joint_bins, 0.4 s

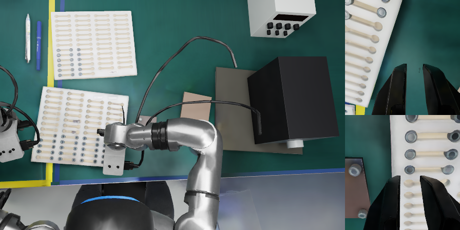R joints -89 -28 90 -9 -11 6 70, 209 5 44, 0 -1 -100, 12 99 -1, 16. L joints -100 83 -107 18 27 -63 -39, 247 258 75, -1 0 -100, -23 97 0, 13. Camera 143 -6 846, 17 -18 -97, -4 -98 17

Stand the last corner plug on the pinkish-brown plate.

132 132 133 135 124 126 122 52 128 128 128 128 128 128 128 43
